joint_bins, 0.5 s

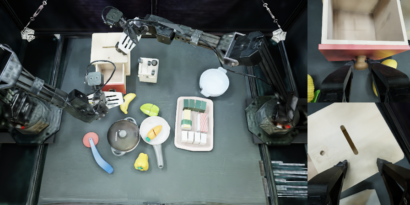R joints -27 42 -36 2 47 -2, 287 134 122, 23 54 -81, 91 -41 -1, 48. L joints -11 6 46 59 57 -150, 102 174 54, 71 -11 -70, 5 -98 21, 21. Camera -303 7 900, 40 -1 -92, 0 -100 1

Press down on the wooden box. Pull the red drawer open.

128 128 127 128 129 128 202 128 128 128 127 129 128 194
